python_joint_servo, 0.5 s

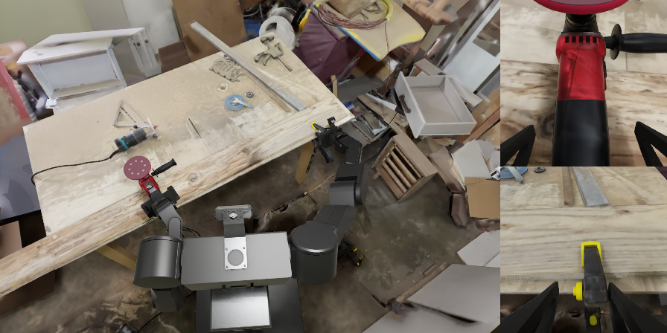R joints -51 31 14 -20 -16 49 8, 649 -411 54, 78 38 -49, 42 -91 -3, 49. L joints -6 -9 0 117 -7 36 -69, 354 338 72, 61 42 -67, 56 -83 0, 96. Camera -172 -40 1214, 49 -1 -87, -7 -100 -2
right.servo_j([-0.894, 0.545, 0.244, -0.353, -0.273, 0.850, 0.132])
right.gripper.move(0.049)
left.servo_j([-0.098, -0.157, 0.004, 2.047, -0.114, 0.622, -1.203])
left.gripper.move(0.096)

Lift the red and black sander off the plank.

right.servo_j([-0.678, 0.642, 0.096, -0.698, -0.428, 0.863, 0.338])
right.gripper.move(0.050)
left.servo_j([-0.060, -0.157, 0.036, 1.979, -0.088, 0.590, -1.173])
left.gripper.move(0.060)
